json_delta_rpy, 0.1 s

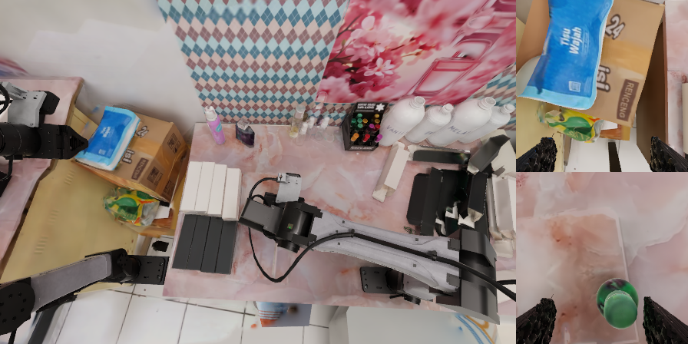R 209 -55 111, 58 -4 -81, -12 -99 -4, 58. L 274 441 301, 46 0 -89, -1 -100 0, 59. Camera 50 -2 712, 37 3 -93, 4 -100 -2

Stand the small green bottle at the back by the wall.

{"right": {"position": {"x": 1.4, "y": 1.5, "z": 0.6}, "rotation": {"roll": 0.0, "pitch": -0.6, "yaw": 0.3}}, "left": {"grip": 0.64}}
